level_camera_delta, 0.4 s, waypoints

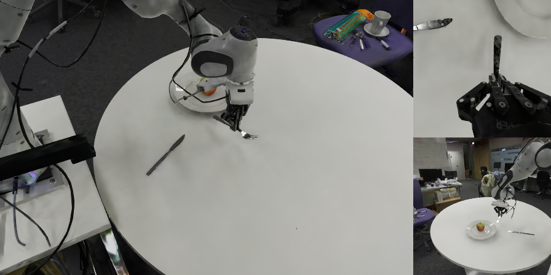R 96 798 796, 1 100 0, 68 0 73, 11. Camera 852, 0 73 68, 100 0 0

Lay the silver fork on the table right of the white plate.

R495493527500453501489
